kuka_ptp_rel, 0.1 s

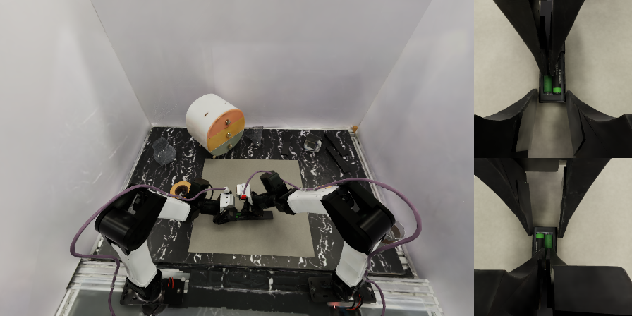R joints 35 106 48 11 -45 -37, 265 6 35, -1 86 -51, 100 2 0, 3. L joints -26 106 36 25 55 39, 259 38 23, 1 -91 -41, -100 -1 0, 33. Camera -81 8 817, 62 2 -78, -1 -100 -3

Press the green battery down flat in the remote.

R: PTP_REL {A1 -0.73, A2 -0.48, A3 0.77, A4 -1.50, A5 -0.63, A6 -0.84}
R: GRIP(2.4)
L: GRIP(18.0)
